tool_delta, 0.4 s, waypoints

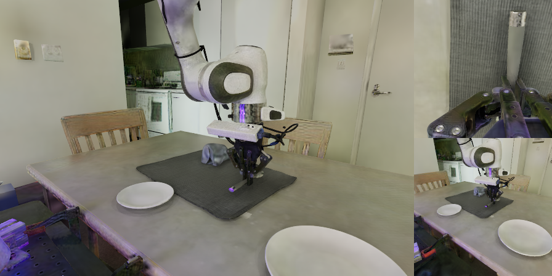R 113 273 609, 3 100 2, -75 1 66, 10. Camera 296, 0 24 97, 100 0 0

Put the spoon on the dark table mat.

R491499510499498500490
